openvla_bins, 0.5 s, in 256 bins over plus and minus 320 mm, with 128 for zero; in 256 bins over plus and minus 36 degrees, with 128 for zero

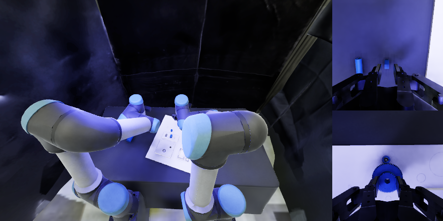R 111 86 1052, 9 50 86, 94 25 -24, 31. L -165 122 1055, 3 65 76, 94 25 -24, 24. Camera 932, -2 -65 -76

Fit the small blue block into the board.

125 131 131 128 127 127 1 128 128 128 128 128 128 71
